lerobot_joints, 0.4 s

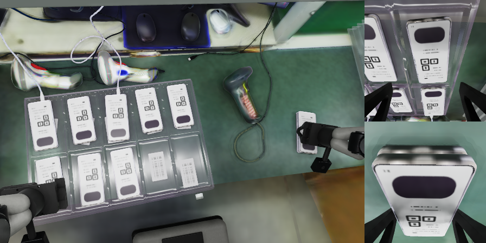R joints -53 47 -67 -58 -80 -36 -16, 499 -387 24, 33 -9 -94, 25 97 -1, 62. L joints -51 69 -60 -85 -90 -48 -9, 433 394 91, 27 0 -96, -2 100 0, 79. Camera 400 165 772, 23 -18 -96, -15 -98 15
{"right_j1.pos": -53.2, "right_j2.pos": 46.7, "right_j3.pos": -67.0, "right_j4.pos": -57.6, "right_j5.pos": -80.0, "right_j6.pos": -36.1, "right_j7.pos": -15.7, "right_grip.pos": 69, "left_j1.pos": -51.5, "left_j2.pos": 68.5, "left_j3.pos": -60.3, "left_j4.pos": -85.0, "left_j5.pos": -89.6, "left_j6.pos": -48.3, "left_j7.pos": -9.0, "left_grip.pos": 88}

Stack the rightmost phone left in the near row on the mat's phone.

{"right_j1.pos": -53.0, "right_j2.pos": 46.8, "right_j3.pos": -67.0, "right_j4.pos": -57.6, "right_j5.pos": -80.7, "right_j6.pos": -35.4, "right_j7.pos": -15.0, "right_grip.pos": 84, "left_j1.pos": -51.5, "left_j2.pos": 68.5, "left_j3.pos": -60.3, "left_j4.pos": -85.0, "left_j5.pos": -89.6, "left_j6.pos": -48.3, "left_j7.pos": -9.0, "left_grip.pos": 87}
